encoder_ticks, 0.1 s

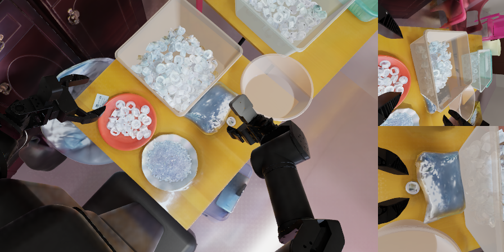R joints -62 -16 97 -56 -32 26 37, 488 -19 58, 4 40 -92, 100 -10 0, 45. L joints 55 8 27 -135 9 22 -30, 256 338 194, 78 -21 -59, -27 -96 -1, 94. Camera 238 -30 1071, 13 12 -98, 67 -74 0
1342,1871,3146,1408,1686,2347,2470,45,2670,2140,2357,517,2149,2298,1707,94

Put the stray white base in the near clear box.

1341,1873,3147,1413,1687,2345,2471,45,2670,2140,2357,517,2149,2298,1707,94
